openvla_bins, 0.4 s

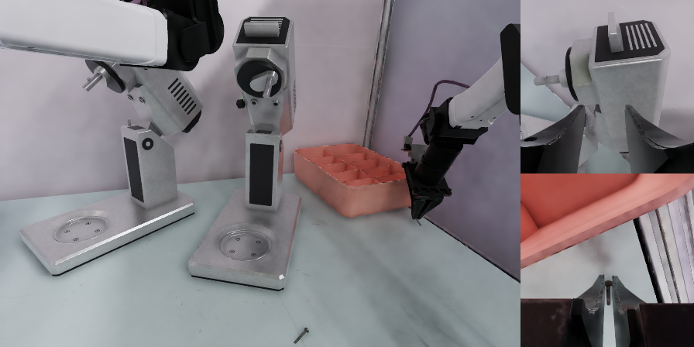R 367 90 774, 0 65 76, 100 4 -3, 7. L -207 -223 557, -77 -32 55, 59 -69 43, 36. Camera 399, 2 -92 -38

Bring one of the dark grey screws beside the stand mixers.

101 126 100 125 98 114 0 118 170 130 94 160 161 82
